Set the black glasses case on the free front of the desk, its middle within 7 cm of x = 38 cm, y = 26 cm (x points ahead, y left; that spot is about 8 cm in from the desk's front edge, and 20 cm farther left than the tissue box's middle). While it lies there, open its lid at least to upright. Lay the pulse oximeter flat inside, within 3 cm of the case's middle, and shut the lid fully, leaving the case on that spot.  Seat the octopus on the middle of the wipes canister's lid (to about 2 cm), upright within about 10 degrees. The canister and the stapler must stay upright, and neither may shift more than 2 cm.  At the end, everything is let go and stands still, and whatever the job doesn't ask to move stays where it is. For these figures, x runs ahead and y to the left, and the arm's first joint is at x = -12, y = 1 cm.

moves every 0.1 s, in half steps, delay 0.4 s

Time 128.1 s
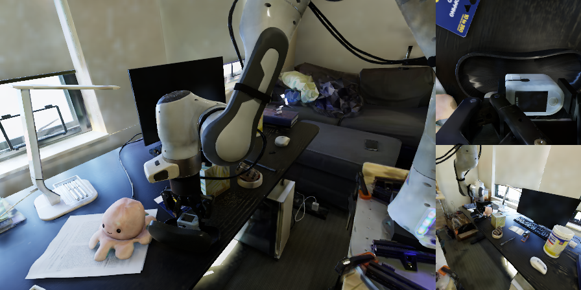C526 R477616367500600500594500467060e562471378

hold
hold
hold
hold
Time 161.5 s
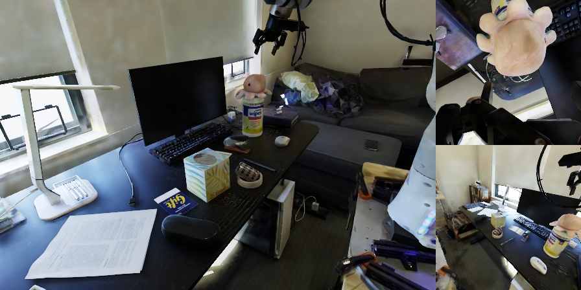C526 R552528532475591533409489460088e600456396

done
